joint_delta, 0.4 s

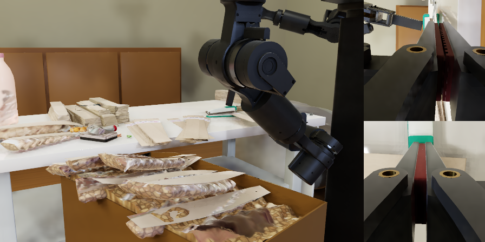R joints -57 74 84 -84 39 95 -24, 526 -166 57, 11 19 -98, 85 -52 0, 0. L joints 80 105 -7 -50 95 72 -41, 262 -36 38, 82 -57 -8, -7 4 -100, 1. Camera -352 856 257, 73 -65 -20, -66 -75 0

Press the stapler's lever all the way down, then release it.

R519488510462513555521515 L487496526503477515495499
